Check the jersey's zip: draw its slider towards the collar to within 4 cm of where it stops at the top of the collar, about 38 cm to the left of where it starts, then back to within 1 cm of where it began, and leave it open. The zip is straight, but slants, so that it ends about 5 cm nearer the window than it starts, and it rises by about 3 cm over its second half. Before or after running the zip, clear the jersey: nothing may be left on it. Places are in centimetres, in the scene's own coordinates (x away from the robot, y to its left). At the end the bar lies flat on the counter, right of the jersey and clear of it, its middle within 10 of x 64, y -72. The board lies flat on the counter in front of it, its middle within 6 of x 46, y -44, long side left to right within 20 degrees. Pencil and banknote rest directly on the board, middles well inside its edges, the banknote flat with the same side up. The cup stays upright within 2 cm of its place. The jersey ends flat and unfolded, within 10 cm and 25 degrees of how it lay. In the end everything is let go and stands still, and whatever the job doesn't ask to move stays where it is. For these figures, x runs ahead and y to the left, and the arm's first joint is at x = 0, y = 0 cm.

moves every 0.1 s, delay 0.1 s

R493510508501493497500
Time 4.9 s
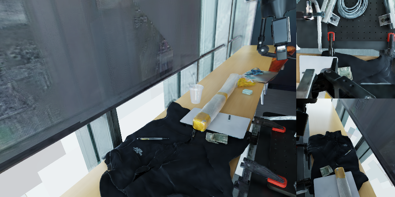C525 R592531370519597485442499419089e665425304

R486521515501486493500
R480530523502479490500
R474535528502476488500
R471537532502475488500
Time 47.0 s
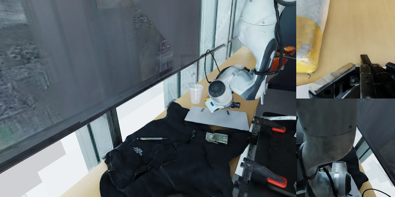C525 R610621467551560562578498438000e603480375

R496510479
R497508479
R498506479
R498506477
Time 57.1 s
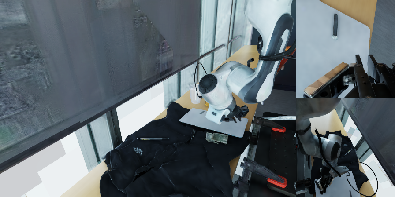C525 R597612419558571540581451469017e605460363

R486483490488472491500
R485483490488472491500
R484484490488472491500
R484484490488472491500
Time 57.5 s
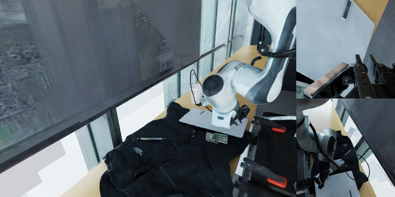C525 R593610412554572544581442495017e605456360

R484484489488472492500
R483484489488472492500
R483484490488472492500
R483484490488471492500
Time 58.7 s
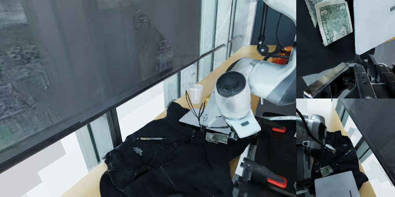C525 R584608393539579547552439560017e607449354

R491507514500494499500
R491510514500494499500
R491511515500495499500
R490512516501495500500
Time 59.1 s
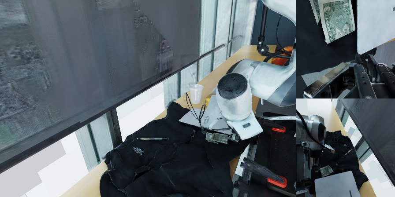C525 R584609392539579547550439561017e606450354

R489511517501495500500
R488508518502496500500
R488505518502496501500
R488503519502496501500
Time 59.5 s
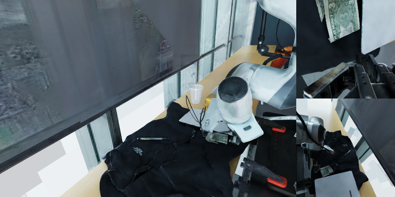C525 R585612391539579547549439563017e605452355

R488502519502497501500
R489502519502497501500
R490503516502497501500
R494503510
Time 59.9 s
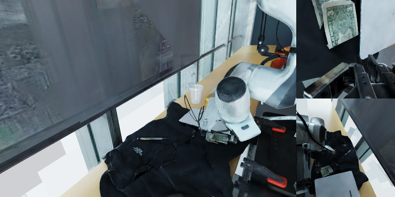C525 R583612394538579548548439562017e605452356

R497503504
hold
hold
R500498499
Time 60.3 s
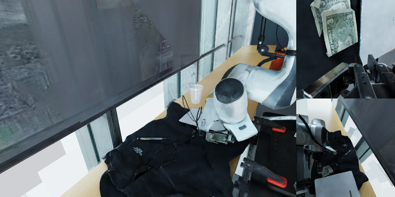C525 R582613396537579549547438563017e604454356

R501498499
R501498500
R501498500
R501498500
R501498500
R501498500
R501498500
R502502501
R504507502
R505511503
R505516503
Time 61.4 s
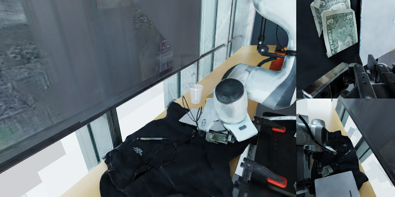C525 R582613397537578550547438563017e604454356

R505520503
R504522503
R503520505
R503518507
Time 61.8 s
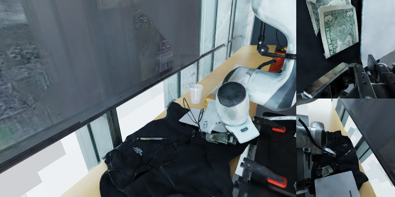C525 R584616398537578550547438563017e603456358

R503515508
R503513509
R502511506
R502510506
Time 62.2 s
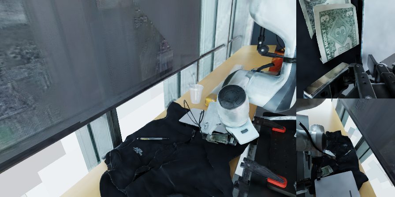C525 R586619400537578550546438563017e602458359

R502510506
R502510506
R502510505
R502510504
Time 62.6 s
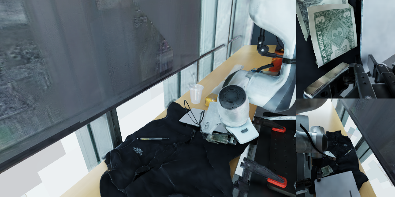C525 R587619401537578550546437563017e602459360

R501510503
R501509502
R501510502
R501510502
R501510502499501501484
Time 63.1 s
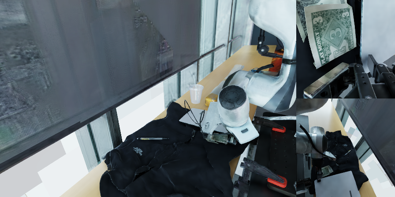C525 R587620402537578551546437563017e602459360

R501510502499501501484
R500510502499501501486
R500510502499501501486
R500509501498501500486
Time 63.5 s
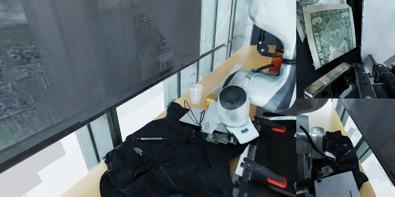C525 R587620402537578551546437563015e602459360

R500509501
R500509501
R500509501
R500509501
R500509501
R500509501
R500509500
R500509500
R500509500
R500509500
R500509500
R500509500
R500509500
R500509500
R500509500
R500509500
R500509500
R500495501
R499480503499500500490
R499466504
R499452505500500499490
R502442507
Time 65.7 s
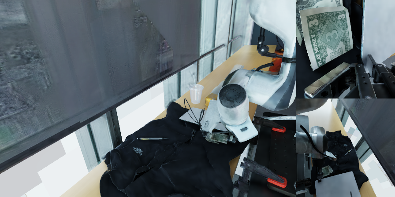C525 R586617404536578551547437562013e604457360

R507437507500500497490
R513435508501500496489
R517434510502500495491
R514428506505501495492
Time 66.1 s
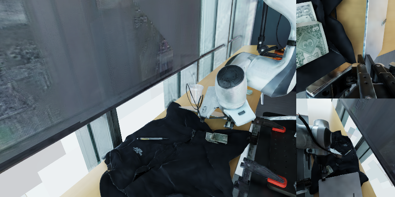C525 R585604409536577553547437561008e610448355

R510422502507501495493
R498420487508502496494
R488419474507502497495
R480421464506502498500
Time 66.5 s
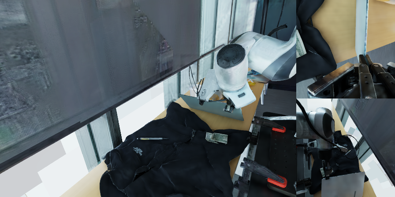C525 R584586413537574557548433556004e617439347

R477421460506502498500
R481428464505505497500
R486435470504509497497
R495450483502515497497
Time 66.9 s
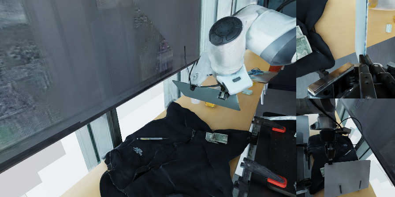C525 R574567404537571560551431550004e623432335

R500463494501520497497
R502473502500524496497
R501479505499526496497
R499484505498528497497
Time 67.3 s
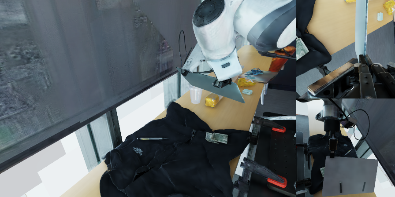C525 R573556404547569555560429538004e624430332

R497487505498529498497
R496488505499530498497
R496488504499530498497
R498490506498530498497
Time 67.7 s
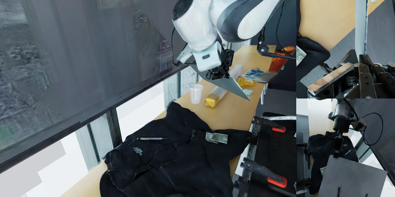C525 R573552408559569541568430521004e619434337

R500492508498530498497
R506498517497530499497
R511503524497530500497
R509504517497522500497
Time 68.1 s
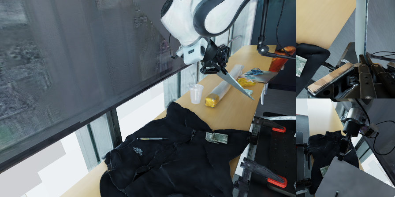C525 R574550415567570525572430501004e614439344

R511506518496521500497
R512507517496520500497
R511506515496520500497
R513507520496521501497
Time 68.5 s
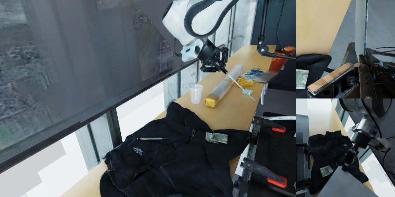C525 R579553425570571512572432487004e612444352

R514509522496521501497
R512508521496520501497
R511511521496521501497
R510514521496521502497
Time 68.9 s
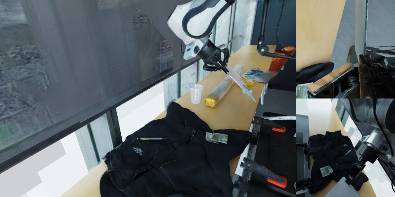C525 R586557436569572500570433474004e612450360

R506512516495518502497
R503520512495516501497
R500524506495514501497
R497525501495512501497
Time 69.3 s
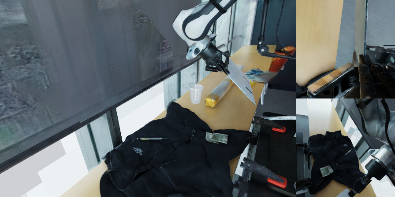C525 R592562445567574490566435463004e612458367

R495524496494509500497
R493520493494507500497
R492515491495506501497
R491511489495505501497
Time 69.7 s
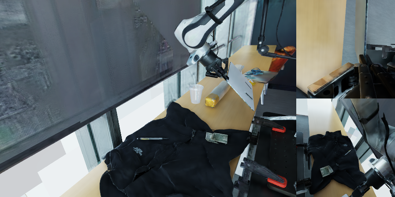C525 R594571448566574485564435460004e611465372

R492507489495505501497
R492505489495504501497
R492505489496504501497
R492505488496504501497
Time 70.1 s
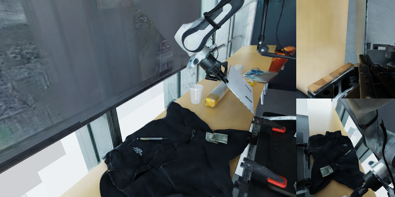C525 R594575449566574483563434459004e610468374

R492505488496504501497
R492504488496504501497
R492501489496504502497
R491499489496503502497
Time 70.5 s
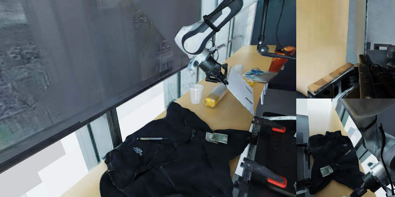C525 R594578449566573482563434459004e610470375

R491497488496503502497
R491496488496503502497
R491497487496503502497
R492496489496502501497
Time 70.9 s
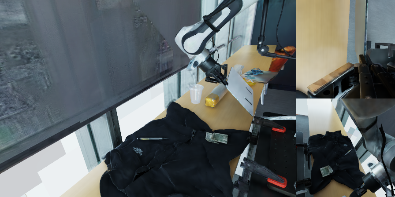C525 R593578448565574481563434458004e610471375

R495496491497501500497
R497496494
R498498496
R500499498
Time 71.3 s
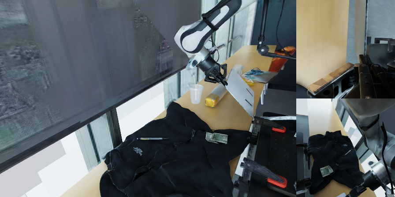C525 R592577446564574478563434458004e609471375

hold
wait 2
R501515501
R501529501499500500497
R501543501498500501497
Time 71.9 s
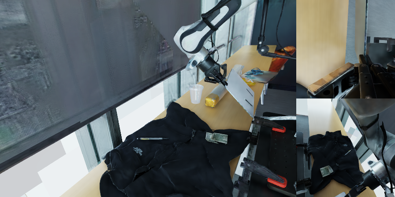C525 R592578445564573478562433459004e609472375

R499552503
R498556505
R497556507500500503497
R497554508500500503497
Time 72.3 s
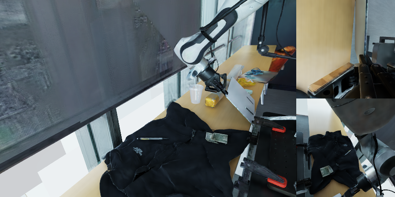C525 R593590444565572475562431462004e608479378

R496554509500500504496
R495554510501500505496
R494553511501500506496
R493542510501500506496
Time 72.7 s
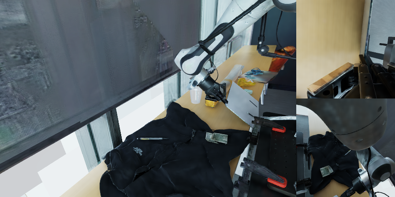C525 R594602443566570474561429464005e606488380

R491538511501500506495
R490534511501500507495
R489532510501500507495
R490528509500500507495
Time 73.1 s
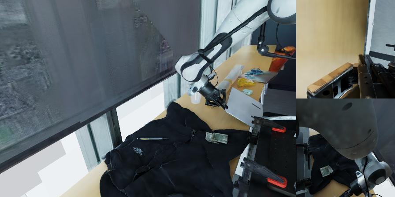C525 R594610444566570473560429464006e606495381

R491527508500499507495
R491525507500499507494
R492525506499500507494
R492525505499500507494
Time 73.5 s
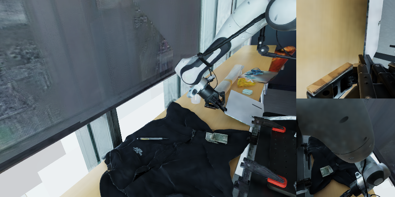C525 R594613445566570473561429464007e606499382

R492525505499500507494
R493523504499500506494
R493520504500500506493
R494518503500500506493
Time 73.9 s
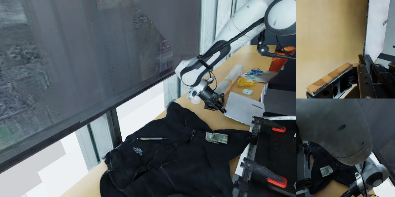C525 R593616445565571472562430465007e606501382

R494517503500500505493
R494516503500500505521
R494516503500500505521
R494515503500501505520
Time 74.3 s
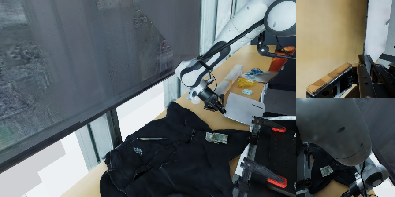C525 R593617445565571472562430465013e606503382

R496513504500501505511
R497509504500501504500
R499505503
R499501502
